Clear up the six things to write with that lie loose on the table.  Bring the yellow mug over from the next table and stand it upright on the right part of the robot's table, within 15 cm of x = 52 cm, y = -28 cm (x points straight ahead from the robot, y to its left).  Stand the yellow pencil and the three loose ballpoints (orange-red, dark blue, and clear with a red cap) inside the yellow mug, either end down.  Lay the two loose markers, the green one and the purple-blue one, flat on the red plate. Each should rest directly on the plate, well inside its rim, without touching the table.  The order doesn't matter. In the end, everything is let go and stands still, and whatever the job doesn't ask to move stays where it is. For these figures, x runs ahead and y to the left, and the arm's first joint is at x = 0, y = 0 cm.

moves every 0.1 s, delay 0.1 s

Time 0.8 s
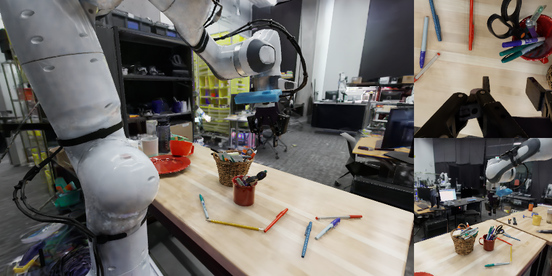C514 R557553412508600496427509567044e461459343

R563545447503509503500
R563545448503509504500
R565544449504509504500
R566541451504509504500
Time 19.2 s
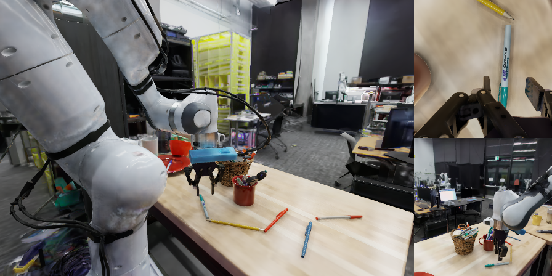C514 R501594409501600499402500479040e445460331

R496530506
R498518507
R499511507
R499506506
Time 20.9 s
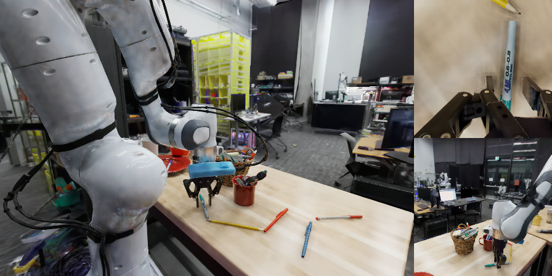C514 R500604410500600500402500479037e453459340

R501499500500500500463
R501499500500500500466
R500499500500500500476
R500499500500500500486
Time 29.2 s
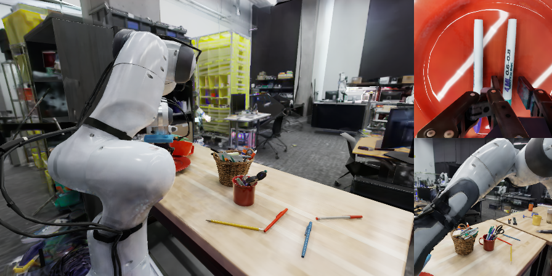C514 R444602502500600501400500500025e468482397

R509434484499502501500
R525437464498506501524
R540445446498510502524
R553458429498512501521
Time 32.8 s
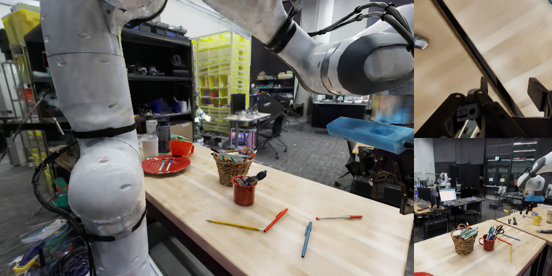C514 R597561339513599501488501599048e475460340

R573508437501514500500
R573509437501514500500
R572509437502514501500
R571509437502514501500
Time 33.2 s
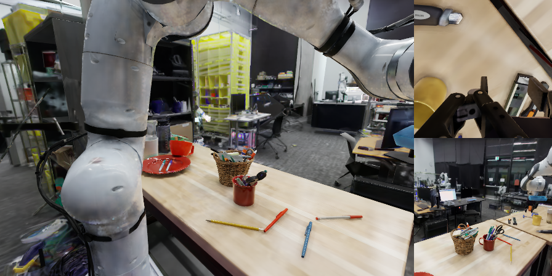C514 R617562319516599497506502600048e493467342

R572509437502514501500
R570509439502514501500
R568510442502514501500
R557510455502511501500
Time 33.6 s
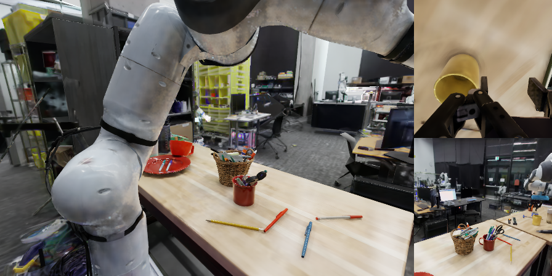C514 R635562299516599494522502597048e512479340

R546510467503508501500
R531509484503505501500
R519506495504502501500
R511504502504501501500
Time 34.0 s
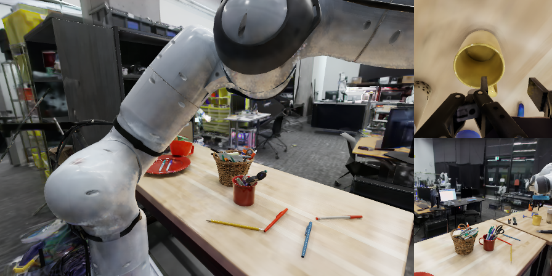C514 R647564288515598492531503595048e524492334

R506502504505500501500
R503502503505500501500
R501503502505500501500
R500504501504500500500
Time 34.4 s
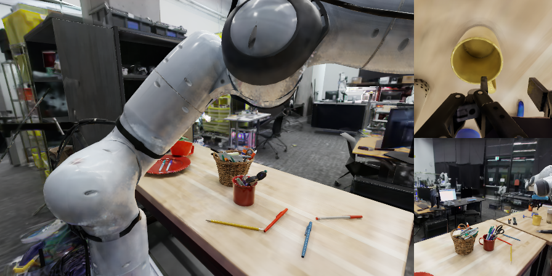C514 R649564288515599492532503595048e526495333

R500504501
R500503502
R500501503
R500499502
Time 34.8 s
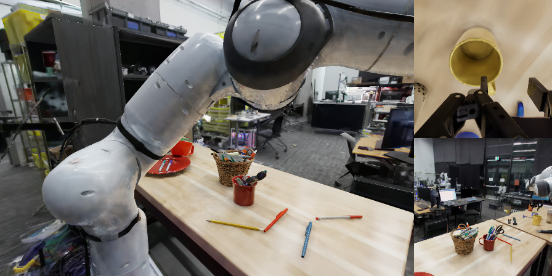C514 R649565288515599495532500595048e526496332

hold
hold
hold
hold
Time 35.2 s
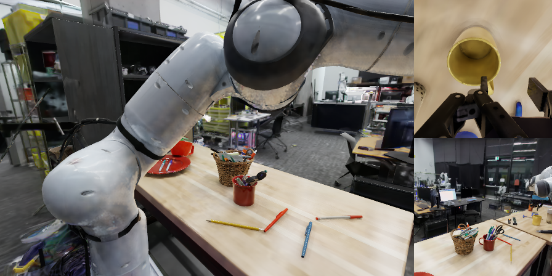C514 R649565289515599495532500595048e527496332

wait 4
R502514498
R505528497499500499500
R507541496
R509550496
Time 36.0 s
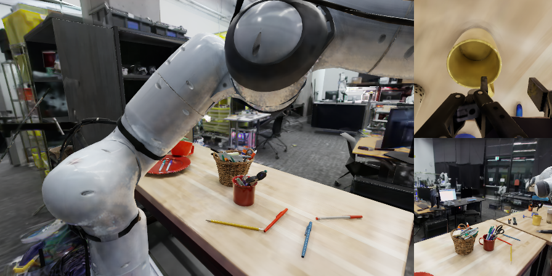C514 R649568288514599495531500595048e527497332

R508551498
R506548499
R504537500500500497494
R502528500500500497494
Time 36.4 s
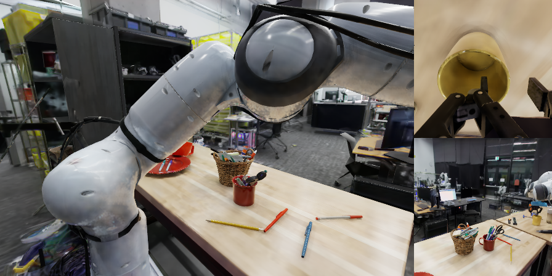C514 R650582288514599495531501595048e530502332

R502516501
R502508501
R503503501
R503502501
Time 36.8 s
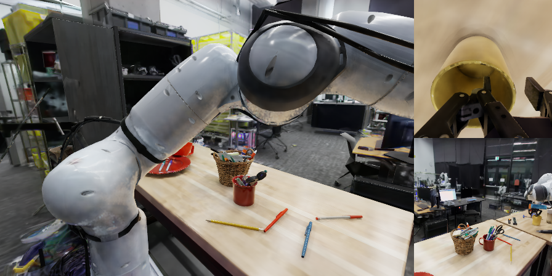C514 R650587287514599495531500595042e530503332

R503502501
R501502501
hold
hold
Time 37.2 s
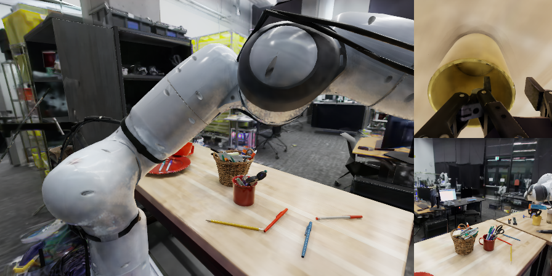C514 R651588287516599494531500595042e530503332

R498498501
R498497501
R498497501
R499497501
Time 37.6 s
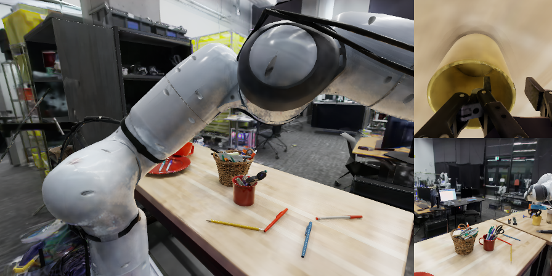C514 R651588287516598495531500595042e530503332

hold
hold
hold
hold
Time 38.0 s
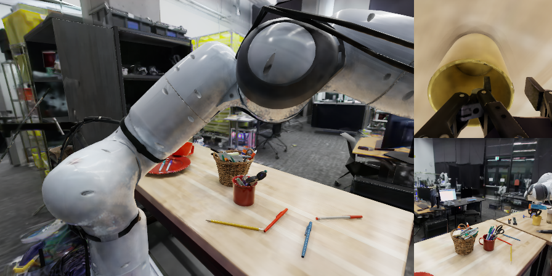C514 R651588288517598495531500595042e530502332

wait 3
R500501500500500500460
R500501500500500500460
R500501500500500500461
R500500499500500500471
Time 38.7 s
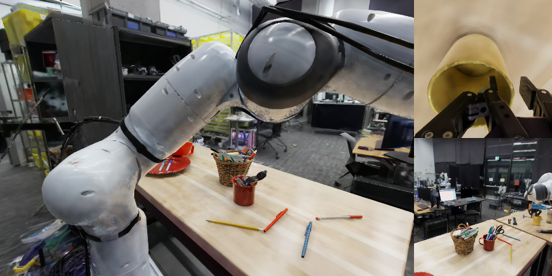C514 R651588288516598495531500595025e530502332

R500500499500500500480
R500500500500500500490
R500500500500500500493
R500500500500500500493
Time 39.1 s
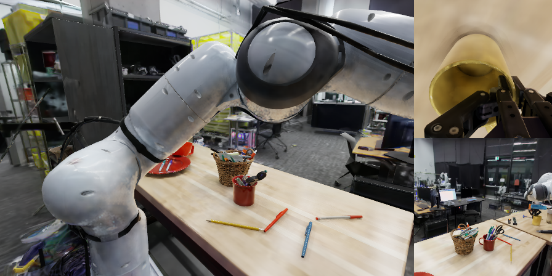C514 R651588288517598495531500595008e530502332

R500500500500500500493
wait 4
R500488500
R500475500
R500461500
R500450500
R499443503
R497442504498499501493
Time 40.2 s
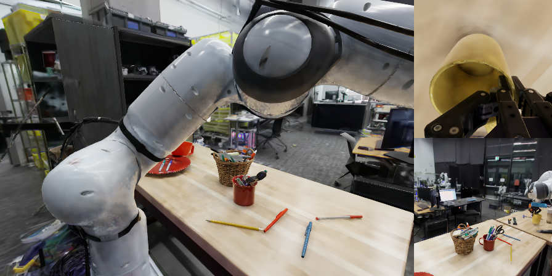C514 R651581289517598497531498595007e528499332

R486453521498498501493
R477465536497497501493
R466479554497495501493
R458488566497495501493
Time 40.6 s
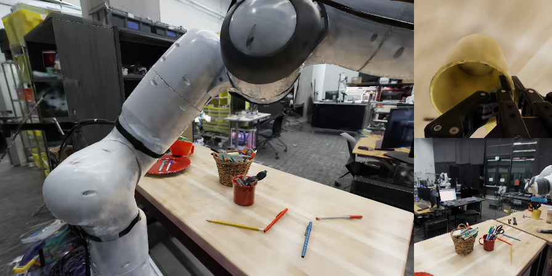C514 R649569295517598498528497596007e524492335

R452492570497495501493
R449493569497495500493
R448492566497496499493
R448491563498496498493
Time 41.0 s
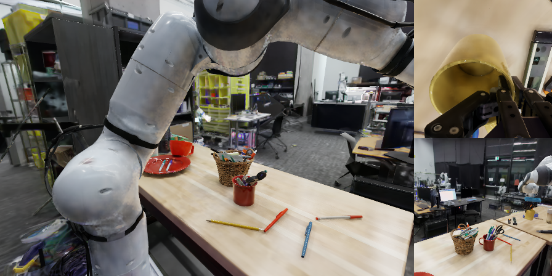C514 R638569317515599499519499598007e514480343

R449491562498496498493
R451490562498496498493
R453490562498497497493
R456490562498497497493
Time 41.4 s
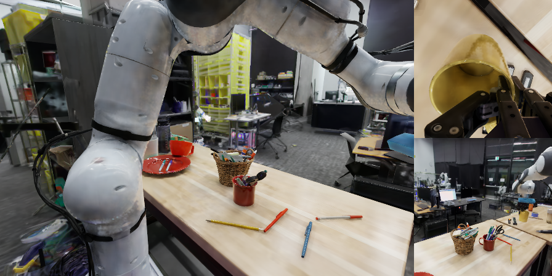C514 R625569339514599499511499599007e501471348

R460495557499498497493
R463500552499499497493
R470507543499501496493
R474513537498502496493
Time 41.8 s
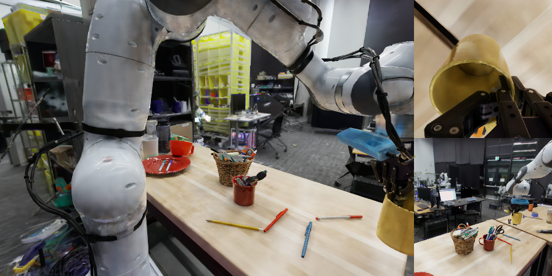C514 R612571360514599501505499600007e491466350

R481513528498503496493
R487511522498503497493
R496503510499503496493
R503495501499504496493
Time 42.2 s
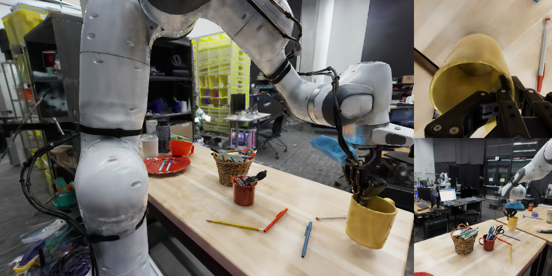C514 R603579371514599500504499600007e488465351

R507489495499504496493
R508487493499504496493
R509487493499504496493
R508487493499504496493
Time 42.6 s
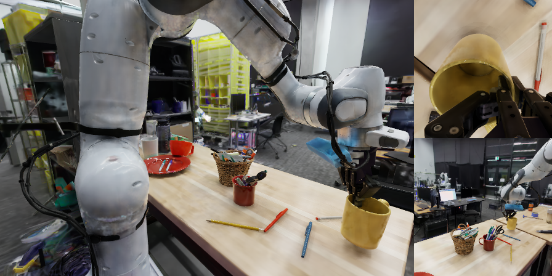C514 R603579372515599500504499600007e488465351

R507489493499503497493
R504493495
R502497498
hold
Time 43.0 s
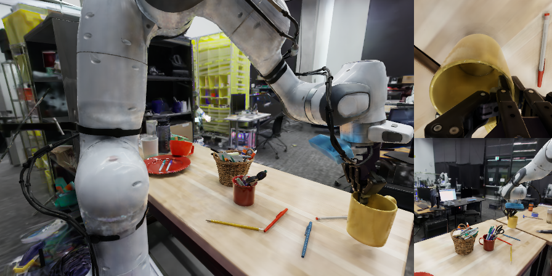C514 R604576370517598499507500600007e487464350

R500502502
R500502502
R501502501
R501502499
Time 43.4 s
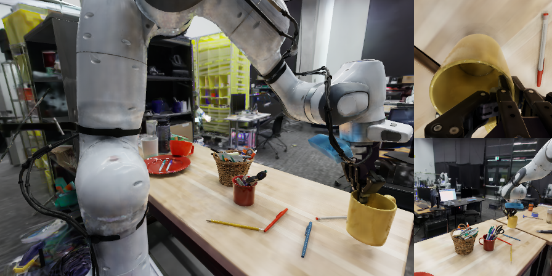C514 R604576371518598499507500600007e487464350

R502501499
R502501499
R502501500
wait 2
R502512500
R502523500
R501530500
R500532501
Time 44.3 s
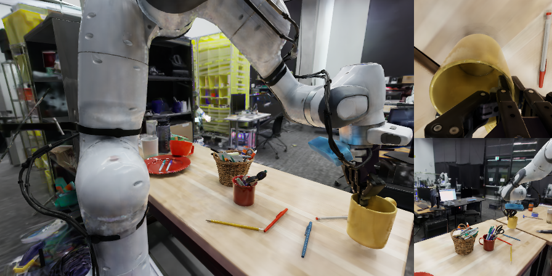C514 R605579370518598498507500600007e488465351

R500526502
R500519503
R500510504
R500504504
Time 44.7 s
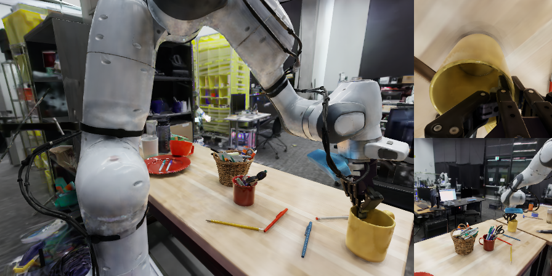C514 R605587369518598497507502600007e491466353

R500501505
R499501505
R499501505
R499501505
R499501504
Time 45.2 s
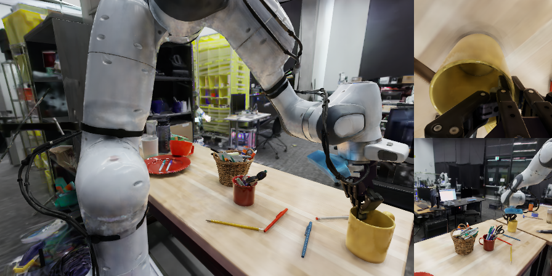C514 R605587370518598497508501600007e492467353

R499501503
R499501502
R499501502
R499502501
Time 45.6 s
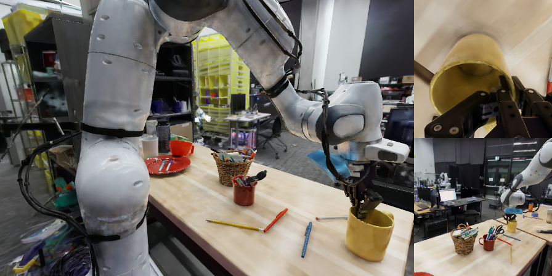C514 R605587370518598499507500600007e492467353

R499502500
R499502499
R499502499
R499502499
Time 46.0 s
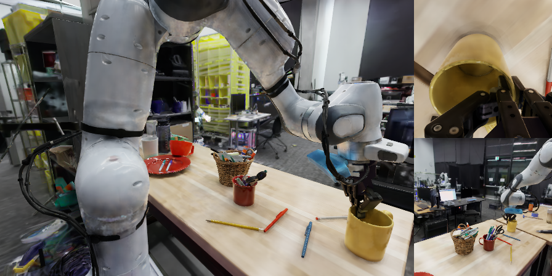C514 R605587371518598499507500600007e492467353

R499502499
R499502499
R499502499
R499502499500500501531
R499502499500500501531
R499502499500500501530
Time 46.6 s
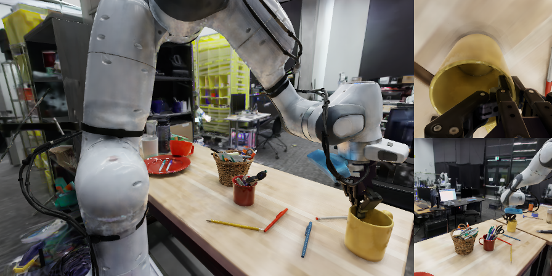C514 R605587371518598499507499600013e492467353

R499500498499500501521
R500499498499500500512
R500498498
R500497498
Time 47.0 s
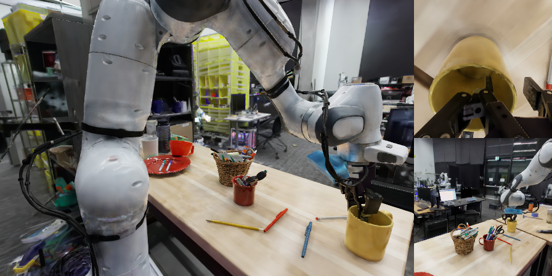C514 R605588371517599499507499600039e492467353

R500497498
R500497498
R500497498
R500497498
R500497498
R500498499
R499483499
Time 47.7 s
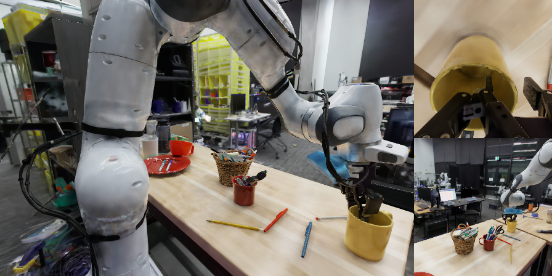C514 R605588371517598499507500600039e492467353

R497468500
R497455503500501502500
R497448506501500503500
R504465515501498509506
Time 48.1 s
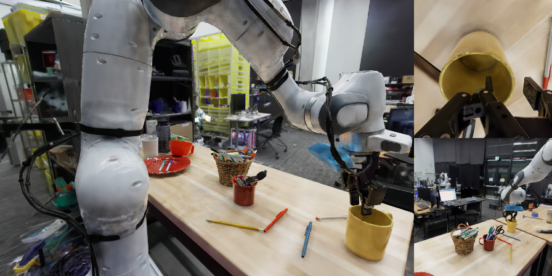C514 R604580370516599498506501600039e490465352

R512486523501497514506
R522508533501494519500
R532524542502492523500
R538533544502492523500
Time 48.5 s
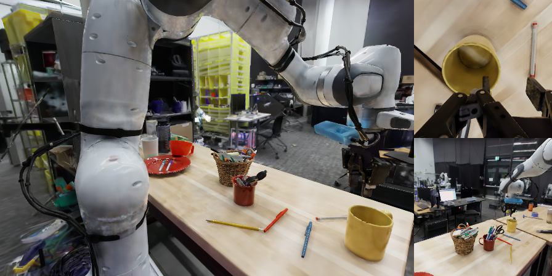C514 R604570374502600499503501600045e491467353

R541536542501492522500
R538533536502493518500
R533528532502494514500
R525520524503496509500
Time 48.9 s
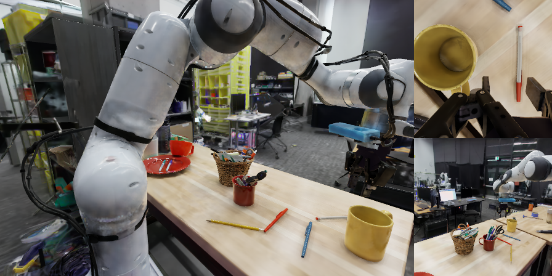C514 R611577382482598496497503600045e509479360

R518514519504497505500
R512510516504498503500
R508508514505499502500
R505508514505499501500
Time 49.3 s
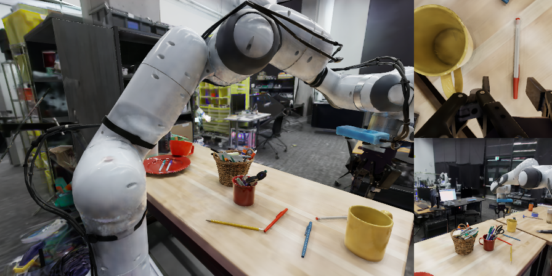C514 R615579384477597495495504600045e516487363

R504509514505499501500
R503509511503499501500
R503507507
R502504503
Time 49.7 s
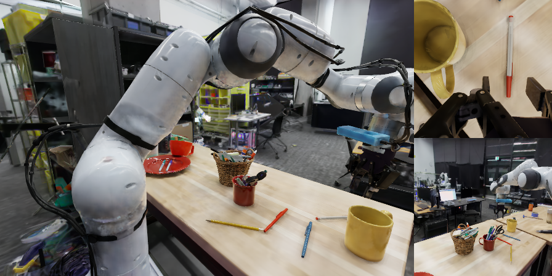C514 R616580387476597498494501600045e518489363

hold
hold
R499498499
R498498499
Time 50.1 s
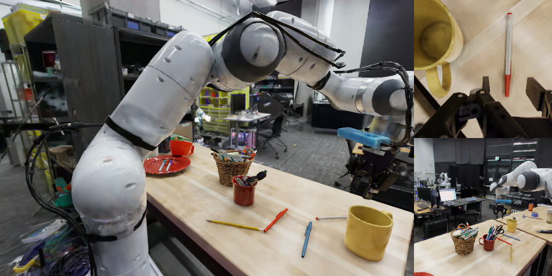C514 R617581388475597498494500600045e519490363

R498499500
R498499500
R498499500
R498499500
R498499500
R498499500
R499511503
R501524505
R503541509
R507556512
R509558511500502498493
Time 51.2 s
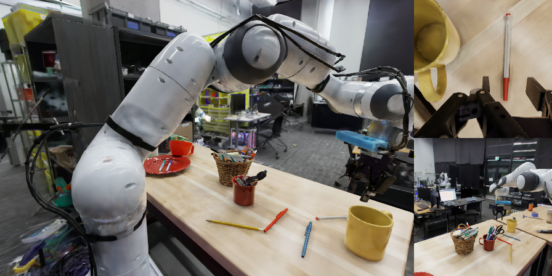C514 R616586389474597498493500600045e520492364

R510555509500502498493
R508541506500502498494
R508529504
R507516503500501497500
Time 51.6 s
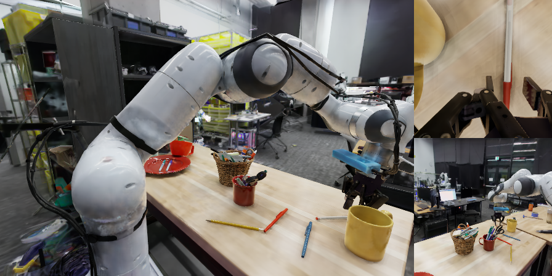C514 R616601392473596499493500600037e523498366

R507508502500501497500
R507505502500501497500
R506505502
R506505502
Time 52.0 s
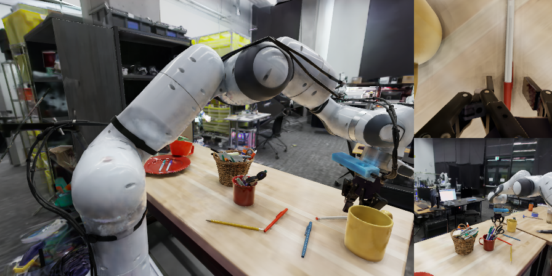C514 R617603392474596499493499600037e524499366

R506505502
R504505501
R502504501
R501503500
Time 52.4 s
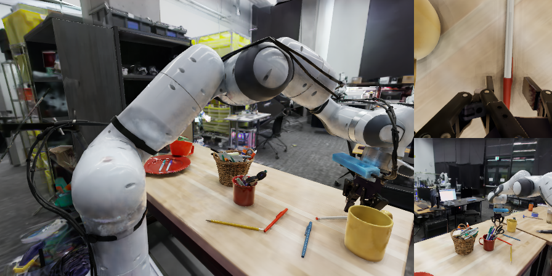C514 R618603392476597499494499600037e524499366

R500502500
hold
hold
hold
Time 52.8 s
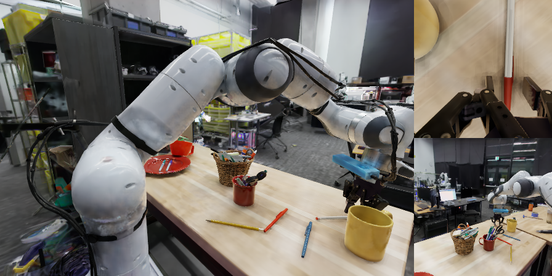C514 R618604392476597499494499600037e524499366

hold
hold
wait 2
R499499499499500500463
R499499499499500500463
